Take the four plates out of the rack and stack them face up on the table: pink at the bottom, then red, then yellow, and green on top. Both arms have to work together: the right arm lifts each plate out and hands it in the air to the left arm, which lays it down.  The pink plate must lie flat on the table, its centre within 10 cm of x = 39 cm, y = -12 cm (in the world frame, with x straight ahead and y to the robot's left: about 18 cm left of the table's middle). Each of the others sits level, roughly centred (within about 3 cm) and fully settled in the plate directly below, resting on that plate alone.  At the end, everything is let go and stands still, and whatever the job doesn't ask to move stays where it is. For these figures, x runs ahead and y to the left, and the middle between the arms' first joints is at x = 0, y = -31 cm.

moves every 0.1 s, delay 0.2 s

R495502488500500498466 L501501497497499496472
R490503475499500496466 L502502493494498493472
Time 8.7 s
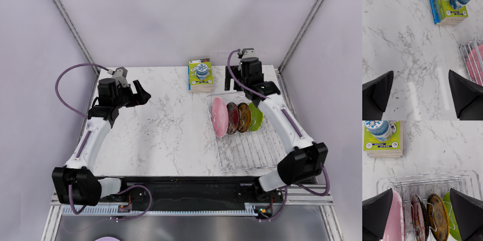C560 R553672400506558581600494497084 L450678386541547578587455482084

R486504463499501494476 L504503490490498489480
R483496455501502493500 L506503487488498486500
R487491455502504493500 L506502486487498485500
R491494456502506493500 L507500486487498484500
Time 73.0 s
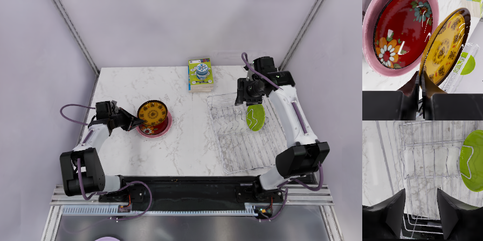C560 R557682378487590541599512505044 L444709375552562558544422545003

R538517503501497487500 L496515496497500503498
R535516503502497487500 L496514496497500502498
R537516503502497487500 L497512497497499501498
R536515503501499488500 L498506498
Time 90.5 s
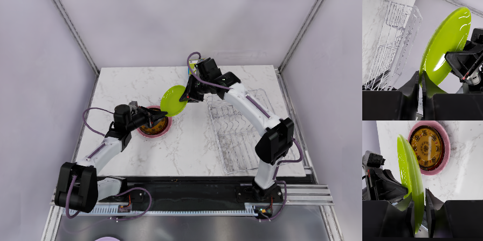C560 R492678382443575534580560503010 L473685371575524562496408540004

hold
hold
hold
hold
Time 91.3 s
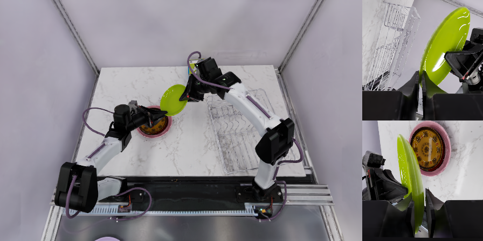C560 R492677383443574535580560504010 L473685371575522563496408538004

L499502499
L499503499
L499502499
L499502499
L500502499
R500502499499500500540 L500502499
R500501499499500500540 L500502499
R500501499500500499540 L500502499
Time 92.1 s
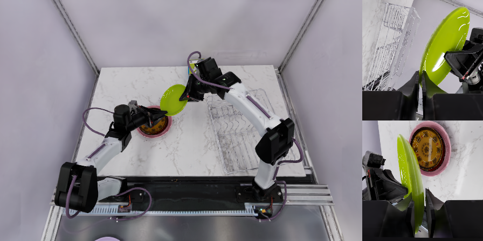C560 R492677383443574535580560504012 L473685371575522563496407537004

R500502500500501499510 L501499499
R501503500500501499506 L501498498
R502504501 L501498498
R502504501 L502498498
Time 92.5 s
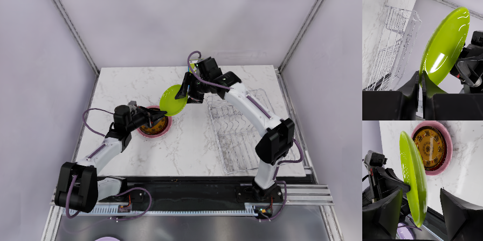C560 R492677382442574535579561503054 L473686372573523564497407538004

R501504501 L502498498
R501504501 L502497499
R501503501 L501497499
R501503501 L501497499
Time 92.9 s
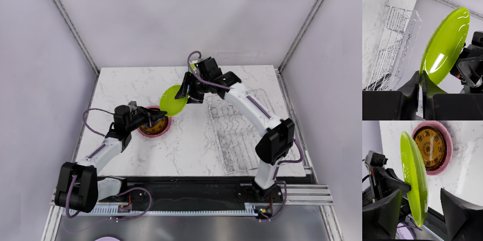C560 R492677382442574535579561503055 L473686372573524564497408538004

R508495496 L501497499
R514486490 L501497500
R524478484 L492501501500500503498
R532471479 L483504502499500507498
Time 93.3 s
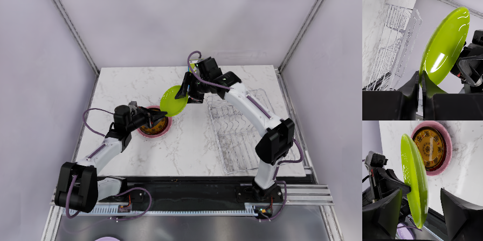C560 R492677382442574535580561503055 L473686371574524563497408538004

R532474481 L480505503499500509498
R535481481499498499529 L473505505500500513498
R536488480498496498529 L470505504500502516498
R536493481497496498520 L469507502500502517498
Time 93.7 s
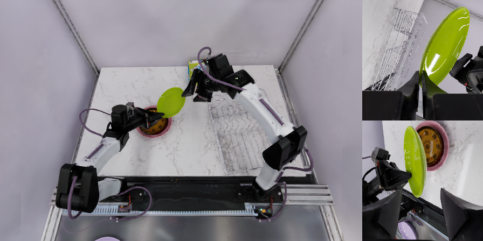C560 R501667379443573538579561502059 L469689372572529563501409541004

R540496480497496498500 L467510501499503518498
R541499479497495499500 L467515499498503519498
R539501479497495499500 L468515498497504519498
R537501480497494499500 L464519500496504521498
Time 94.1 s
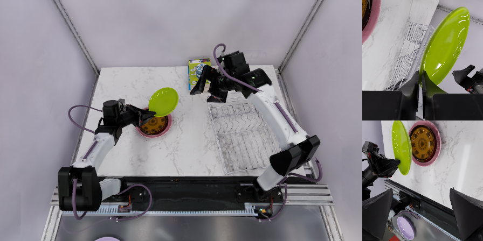C560 R513663375444573539580561501083 L459690374566540564514410541004

R533501481498494500500 L461524500494504522498
R523502483497493500500 L468522500494503518498
R512505486497494500500 L474528499495502516498
R501504489497493500500 L481530498496502513498
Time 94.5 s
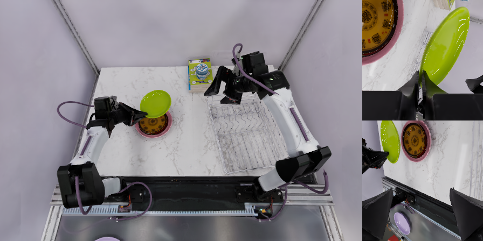C560 R525661372445573540580560500083 L449693375559552562531415542004

R497505492497494500500 L482530499497501512498
R497504493498495501500 L483527500497500510498
R497503495498496501500 L487527499497499507498
R497503495498496501500 L492526498496499505498
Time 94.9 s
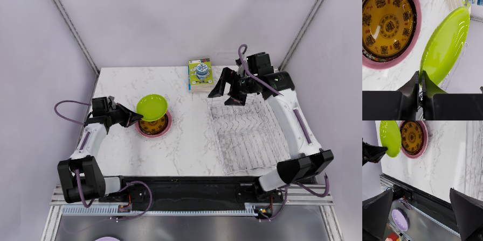C560 R528661371445574538580560501083 L444699375554559560541419543004

R498503496498497501500 L494527498496499503498
R498503497498498500500 L495525499497499503498
R499503499 L495523500498499503498
R499503500 L495522500498499503498
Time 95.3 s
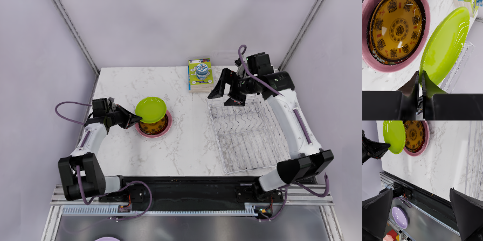C560 R527661369443574536580560503083 L443703375552561559544421544004

R500503501 L495521500498499503498
R500502502 L495520500498499502498
R500502502 L495517499498499502498
R500502502 L496514499498498502498
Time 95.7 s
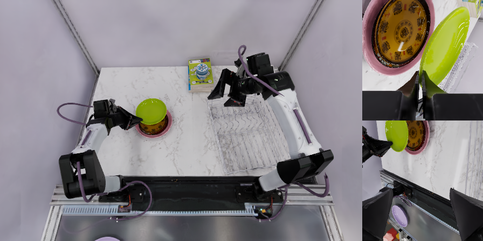C560 R527661369443574536580560503083 L443706375552562559544422544004

R500502502 L496513499498498502498
R500502502 L496512498498498502498
L496512498498499501498
L497510498
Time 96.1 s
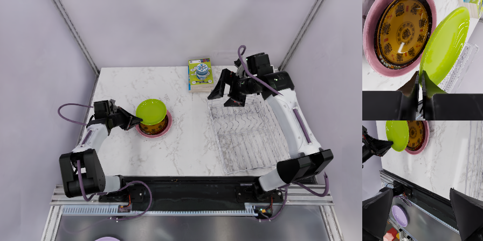C560 R527662369443574535580560502083 L442708375551562559545422543004

L497507500
L498504500
hold
hold
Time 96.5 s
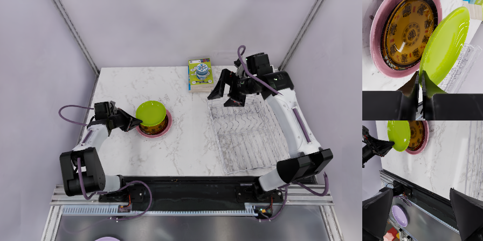C560 R527662369443574535580560502083 L442710375551564558545423545004

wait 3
L501508501498500501498
L501516503497500502498
L501527504496500503498
L501533504496500504498
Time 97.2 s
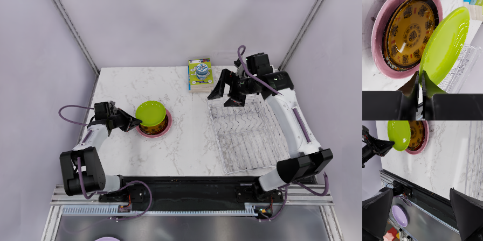C560 R527662369443574535580560502083 L441711375550564558545423545004

L502531503498500503498
L504525504
L504516504
L504510506503501501498
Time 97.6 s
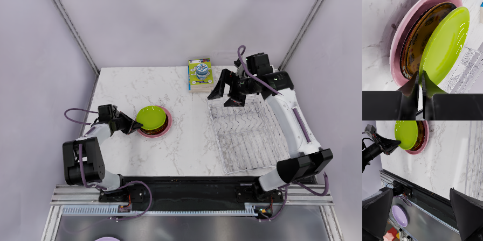C560 R527662369443574535580560502083 L440722375548569555546427551004

L504503505503501501498
L504500504
L505498503501501500514
L505497502500501500508
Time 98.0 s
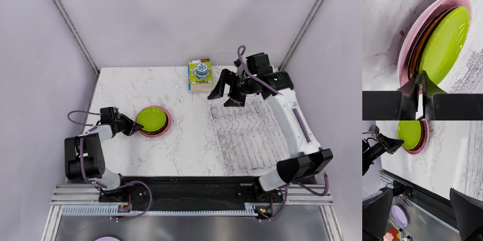C560 R527662369443574535580560502083 L440726376547568556547427550004

L504495499500501500507
L503493496
L500489493
L498486490
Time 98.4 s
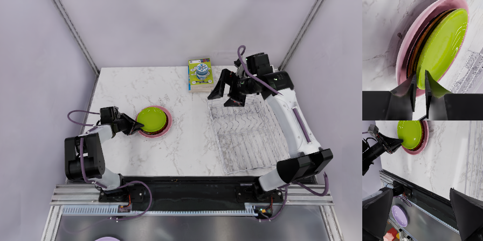C560 R527662369443574535580560502083 L440725377547568557547427549012

L494476484
L490468480
L488454476499502499522
L488444475499503498522
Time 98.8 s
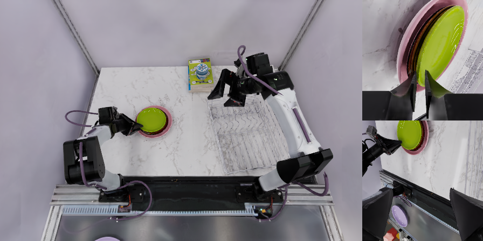C560 R527662369443574535580560502083 L439723374546568557548427549012

L492441478498504498540
L496445478498504498540
L503466479496504497540
L507482482495504496523
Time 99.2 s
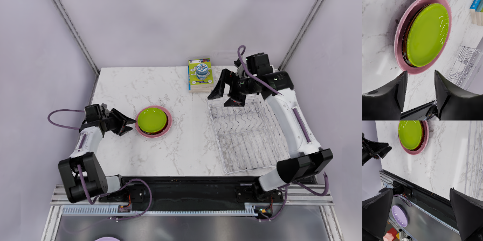C560 R527662369443574535580560502083 L432708371544567560548426547051

L508491486495503496510
L507492491496503497500
L505490495498502497500
L504489497499502498500
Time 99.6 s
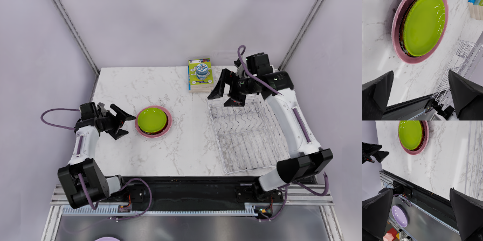C560 R527662369443574535580560502083 L432704367545568557548427549084

L504490499
L503493499
L502497498
L501499499
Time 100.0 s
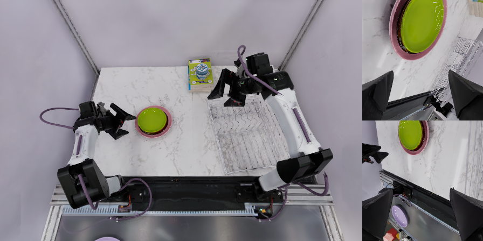C560 R527662369443574535580560502083 L433702366547568556548427549084

hold
hold
L500498501
hold
